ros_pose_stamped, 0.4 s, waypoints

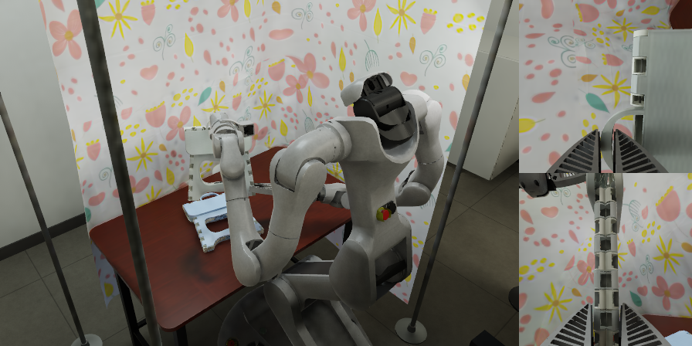R 428 21 197, 52 83 19, 83 -45 -34, 29. L 549 74 444, 85 -47 -26, -23 12 -97, 15. Camera -616 855 1175, 63 -53 -56, -64 -77 0
right_pose: {position: {x: 0.4278, y: 0.0214, z: 0.1965}, orientation: {x: -0.603, y: -0.205, z: -0.600, w: 0.484}}
right_gripper: {position: 0.0294}
left_pose: {position: {x: 0.5491, y: 0.0739, z: 0.4441}, orientation: {x: -0.406, y: 0.682, z: -0.524, w: 0.308}}
left_gripper: {position: 0.0145}

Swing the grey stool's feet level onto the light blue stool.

right_pose: {position: {x: 0.4068, y: 0.0216, z: 0.1706}, orientation: {x: -0.648, y: -0.131, z: -0.517, w: 0.543}}
right_gripper: {position: 0.0187}
left_pose: {position: {x: 0.5899, y: 0.0633, z: 0.3889}, orientation: {x: -0.454, y: 0.697, z: -0.480, w: 0.279}}
left_gripper: {position: 0.0000}
